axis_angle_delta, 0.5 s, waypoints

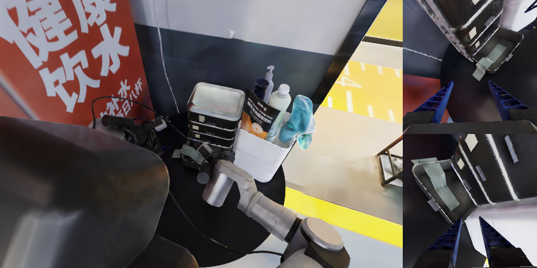R 501 -78 140, 70 22 -67, 69 -44 58, 43. L 474 176 174, 64 -28 -71, -62 -74 -26, 86. Camera 55 -162 895, 56 22 -80, 37 -93 0

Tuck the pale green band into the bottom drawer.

right position: -4.6 -9.1 0.8; rotation: 0.96 0.26 0.09 6.2; gripper: 8.6
left position: 2.8 -3.1 -6.3; rotation: 0.52 0.16 -0.84 28.9; gripper: 7.1
